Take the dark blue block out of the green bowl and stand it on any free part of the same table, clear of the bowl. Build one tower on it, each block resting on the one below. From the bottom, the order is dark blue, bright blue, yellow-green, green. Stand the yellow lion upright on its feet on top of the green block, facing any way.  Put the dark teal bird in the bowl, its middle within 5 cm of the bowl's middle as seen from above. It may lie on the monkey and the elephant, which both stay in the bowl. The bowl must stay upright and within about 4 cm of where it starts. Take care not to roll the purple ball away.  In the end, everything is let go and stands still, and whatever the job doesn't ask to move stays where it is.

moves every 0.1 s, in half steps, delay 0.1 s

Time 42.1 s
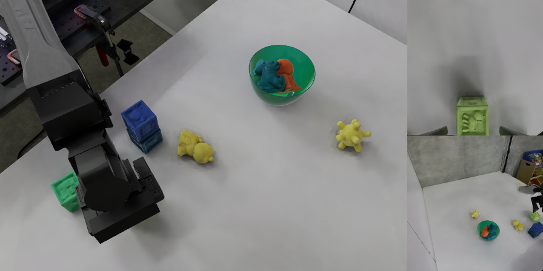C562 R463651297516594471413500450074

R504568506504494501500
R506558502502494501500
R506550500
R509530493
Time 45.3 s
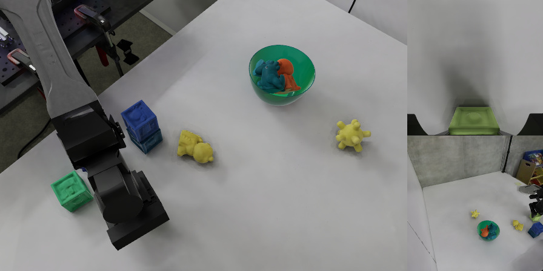C562 R464663298516595473415500447045

R517292496480494490500
R515294523484490492500
R508322572494486498500
R504358611504484501500
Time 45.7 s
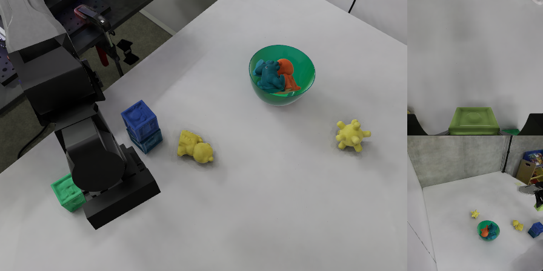C562 R465633298521592467416499446045

R501410644509482506500
R499442661509482506500
R497490666510484506500
R497520660510486506500
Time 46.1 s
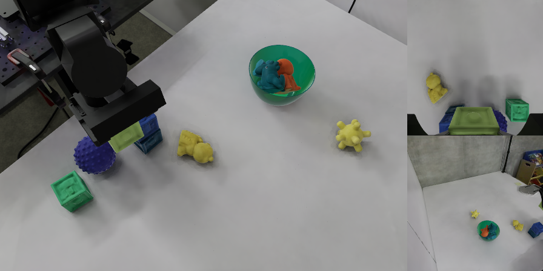C562 R466617321521594472422499437045

R495558616510494506500
R493582579509502506500
R492580536505506504500
R489570517504508506500
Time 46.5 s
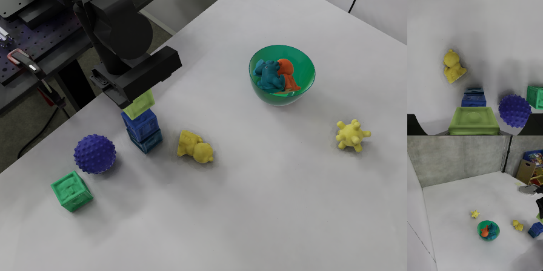C562 R467626338522595477426501433046

R497548501499506502500
R497546501
R489544513506502507500
R485538516505502509500
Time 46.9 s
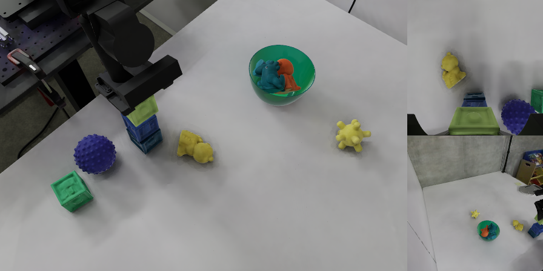C562 R469630337524593474425501434046

R485532516506502507500
R486528514506502507500
R488526515506502507500
R488526515506502507500
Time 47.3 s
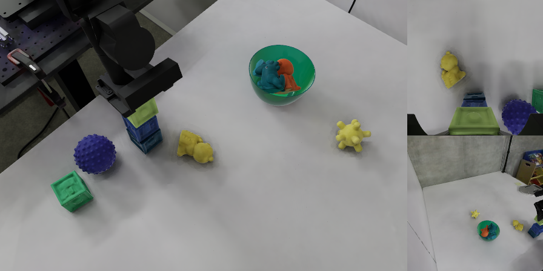C562 R468632337524594474425501434046

R489524511504502506500
R493518508502502505500
R497508503
hold
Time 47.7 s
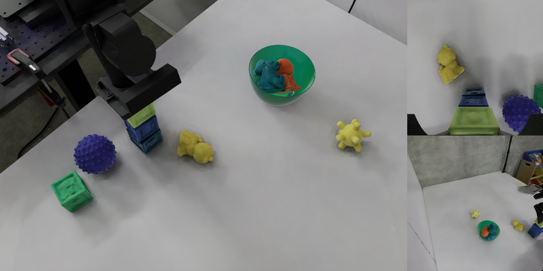C562 R467635339521595476424500435046

hold
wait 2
R499510502502500501500
R498522506505498504500
R497528507504498506500
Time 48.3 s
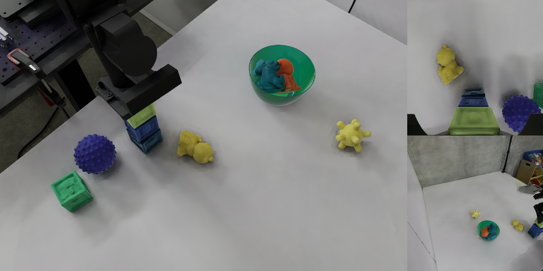C562 R467635339520595476424499435046

R497528507504498506500
R496520505
R497514503503500503500
R497512503
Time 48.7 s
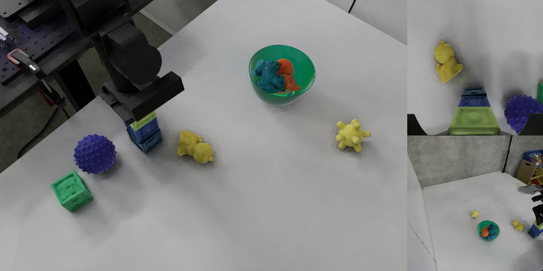C562 R467639339518596477424499434046

R497510501
R497508501504500501528
R497508501502500501528
R497506501502500501517
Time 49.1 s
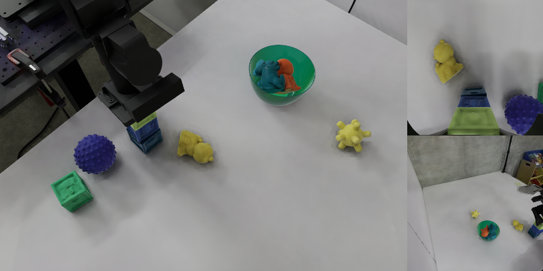C562 R466640340518596478424499434066

hold
hold
hold
hold
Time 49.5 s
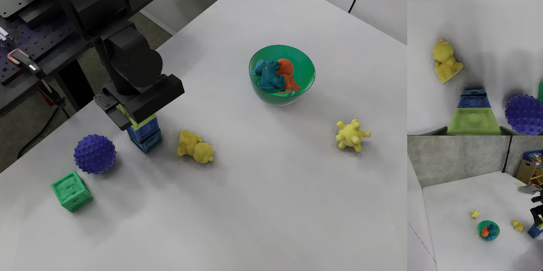C562 R466640340517596478424499434074

hold
R506452491492500493500
R511406483486500486500
R510364480482506484500
R515326474478510479500
R505316461476526478500
R486326460482540480500
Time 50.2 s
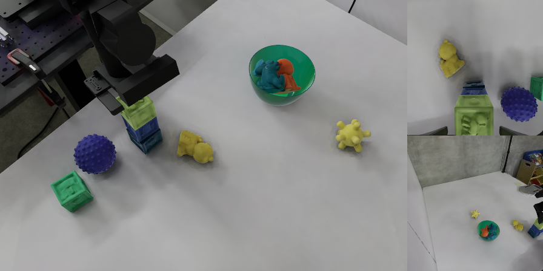C562 R466624340519595475422500437074

R449386443495562491500
R425440428503576499500
R410482417506588502500
R407514414507592503500
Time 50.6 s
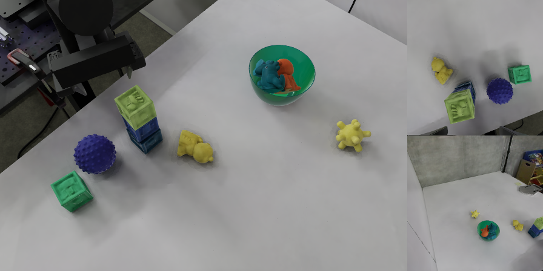C562 R455611332511595472406501467074

R415538417506594502500
R426546415502596501500
R437556415498598499500
R441564414496600499500
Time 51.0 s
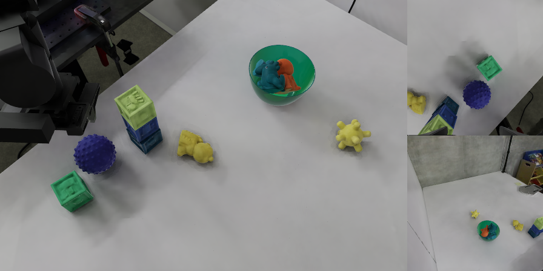C562 R442620321497597477400499509074

R444584420496600500500
R447598421496600500500
R461598440494588500500
R477592454491578501500
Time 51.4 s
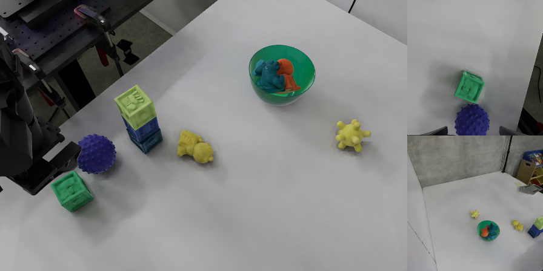C562 R433637311485598485416495555074

R493564463487560499500
R499548465486546499500
R499526476488528497500
R496514488494516500500
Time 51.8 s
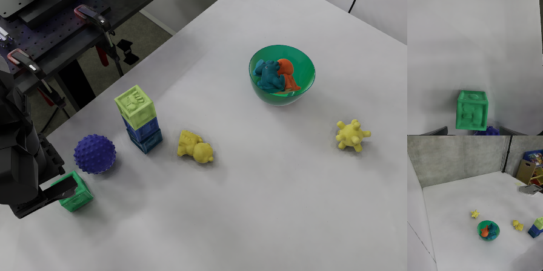C562 R432649306481597485436500576074

R494506498497510501500
R496504499499506502500
R494504500
R494504500
